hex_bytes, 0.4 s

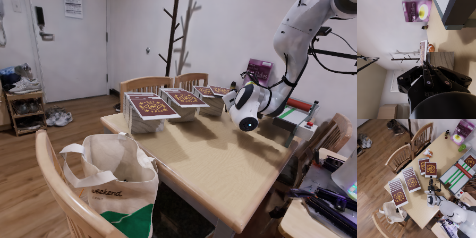R 316 285 978, 1 1 100, -2 100 -1, 4. Camera 439, 7 42 90, 99 -15 0

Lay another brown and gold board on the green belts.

A8578869D7FEA907FCFFD
